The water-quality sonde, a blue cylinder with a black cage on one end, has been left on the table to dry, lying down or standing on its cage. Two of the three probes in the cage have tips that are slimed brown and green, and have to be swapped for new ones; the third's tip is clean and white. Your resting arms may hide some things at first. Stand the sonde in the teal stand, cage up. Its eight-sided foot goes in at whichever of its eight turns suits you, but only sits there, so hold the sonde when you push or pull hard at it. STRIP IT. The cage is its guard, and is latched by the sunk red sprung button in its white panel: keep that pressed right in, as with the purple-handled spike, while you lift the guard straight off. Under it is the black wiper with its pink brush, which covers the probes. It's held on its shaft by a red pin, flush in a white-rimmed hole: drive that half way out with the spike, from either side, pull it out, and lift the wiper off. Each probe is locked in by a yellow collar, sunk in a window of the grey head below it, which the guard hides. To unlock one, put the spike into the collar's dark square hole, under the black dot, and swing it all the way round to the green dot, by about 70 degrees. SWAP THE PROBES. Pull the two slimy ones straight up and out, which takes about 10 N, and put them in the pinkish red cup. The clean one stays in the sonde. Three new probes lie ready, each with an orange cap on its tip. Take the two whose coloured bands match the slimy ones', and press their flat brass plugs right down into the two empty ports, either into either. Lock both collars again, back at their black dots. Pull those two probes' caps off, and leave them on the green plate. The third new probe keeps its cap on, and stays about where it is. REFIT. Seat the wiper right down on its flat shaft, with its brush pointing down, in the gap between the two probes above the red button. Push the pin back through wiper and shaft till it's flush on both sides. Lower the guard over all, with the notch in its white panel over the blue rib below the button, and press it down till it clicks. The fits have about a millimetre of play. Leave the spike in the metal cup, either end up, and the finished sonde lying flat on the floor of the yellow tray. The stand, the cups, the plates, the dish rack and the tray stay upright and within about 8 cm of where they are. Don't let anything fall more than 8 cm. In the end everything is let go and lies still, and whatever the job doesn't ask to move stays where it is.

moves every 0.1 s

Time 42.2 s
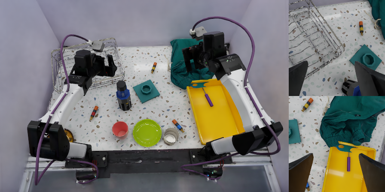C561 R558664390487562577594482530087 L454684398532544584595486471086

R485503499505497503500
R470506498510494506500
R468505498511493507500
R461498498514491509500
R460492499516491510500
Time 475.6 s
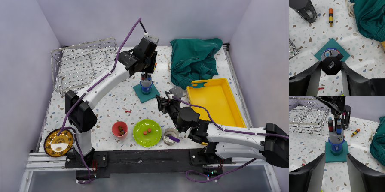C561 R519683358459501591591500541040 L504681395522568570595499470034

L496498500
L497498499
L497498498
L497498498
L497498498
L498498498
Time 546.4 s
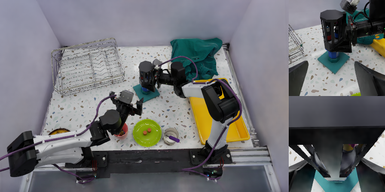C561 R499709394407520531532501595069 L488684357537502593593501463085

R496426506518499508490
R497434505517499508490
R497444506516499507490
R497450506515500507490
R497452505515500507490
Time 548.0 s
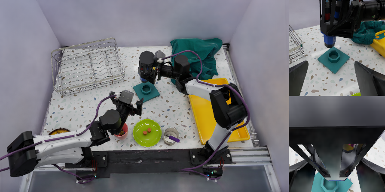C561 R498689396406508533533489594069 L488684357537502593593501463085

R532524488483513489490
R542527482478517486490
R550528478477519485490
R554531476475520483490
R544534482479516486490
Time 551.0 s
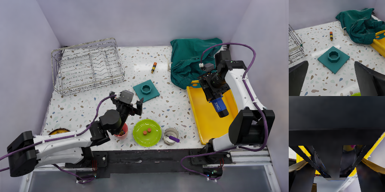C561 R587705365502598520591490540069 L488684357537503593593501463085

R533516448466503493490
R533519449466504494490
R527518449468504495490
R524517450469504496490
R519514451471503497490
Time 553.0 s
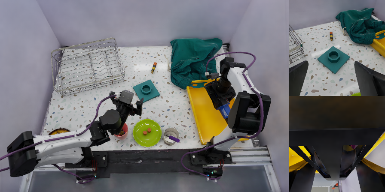C561 R600718360509600498593492536069 L488684357537503593593501463085

R498497463482501501490
R496494468485500502490
R494493472487500502490
R494494476489500502490
R495495480491500502490
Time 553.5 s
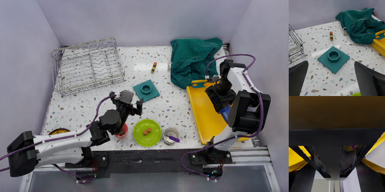C561 R600718355509599489593495536069 L488684357537503593593501463085

R496496484493500502490
R497496488495500501490
R497497492497500501490
R498498496
hold
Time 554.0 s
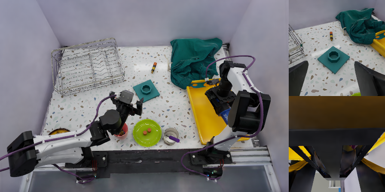C561 R600717352509598484593498536069 L488684357537503593593501463085

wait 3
R501512507503500500490
R501523511505500499490
R502525512506500499490
R501529511505500499490
R502528510504500500490
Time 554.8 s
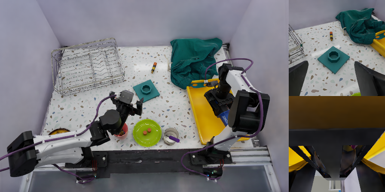C561 R600723352509599486593497536069 L488684357537503593593501463085

R501528509
R501522508
R500519507502500500490
R500517507
R500518505
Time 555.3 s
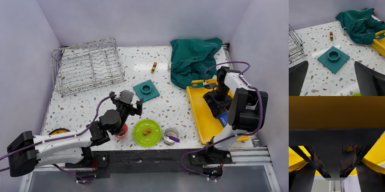C561 R600728352509599486593497536069 L488684357537503593593501463085

R500516503
R500515503500500500490
R500514503500500500490
R500515501499500501490
R500516500
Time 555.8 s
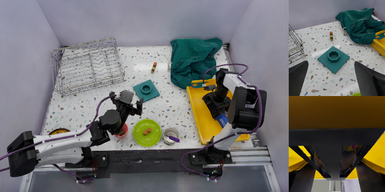C561 R600732351509598485593497536069 L488684357537503593593501463085

R500513500
R499510502
R499508503
R499507504
R500507503
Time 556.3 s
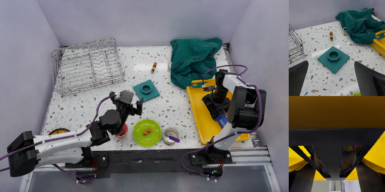C561 R600733351509598484593498536069 L488684357537503593593501463085

R500507503
R500507502
R499505501
R499502501
hold
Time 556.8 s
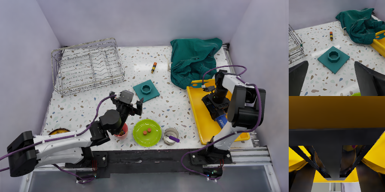C561 R600734351509598484593498536069 L488684357537503593593501463085

hold
R499501501500500500518
R499501501500500500518
R499501501500500500517
hold
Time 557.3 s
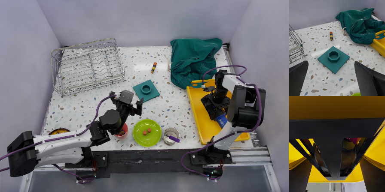C561 R600734351509598484593498536085 L488684357537503593593501463085

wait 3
R499485494497501501500
R498470488494500501500
R498456488494500501500
R498447494497500501500
R499443496
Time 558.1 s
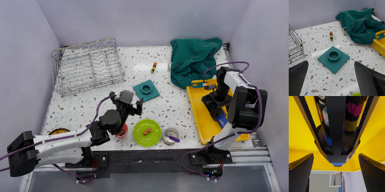C561 R599725350508598480593500536085 L488684357537503593593501463085

R499444494
R500447498501501500500
R501449503504501499500
R500462503504501499500
R499475499
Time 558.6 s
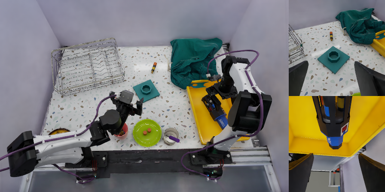C561 R600710353509598484593498536085 L488684357537503593593501463085

R499485495
R499489495
R500490498
R500491499
R500491500
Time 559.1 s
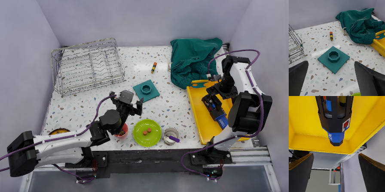C561 R600709352508598482593499536085 L488684357537503593593501463085

R500493500
R500496500
hold
hold
hold
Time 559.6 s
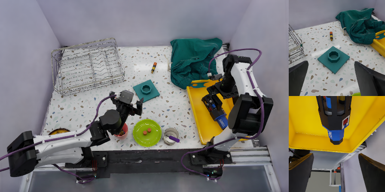C561 R600707352509598484593497536085 L488684357537503593593501463085

hold
hold
hold
hold
hold
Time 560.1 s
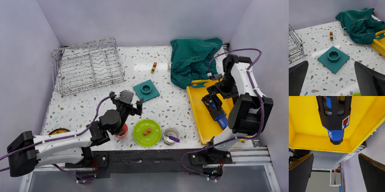C561 R600707352509598484593497536085 L488684357537503593593501463085

hold
hold
hold
hold
hold
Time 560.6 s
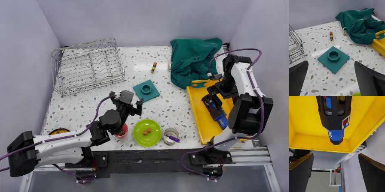C561 R600707352509598484593497536085 L488684357537503593593501463085

hold
hold
hold
hold
hold
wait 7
done
